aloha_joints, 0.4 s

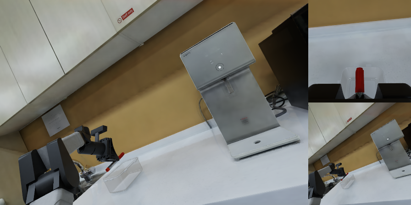R joints 31 134 138 -41 29 23, 550 258 122, 85 -5 -52, -8 -100 -5, 13. Camera -49 -292 267, 93 36 4, 34 -83 -45
[0.549, 2.336, 2.410, -0.713, 0.505, 0.400, 0.18]

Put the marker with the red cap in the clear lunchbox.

[0.541, 2.376, 2.311, -0.582, 0.499, 0.409, 0.00]
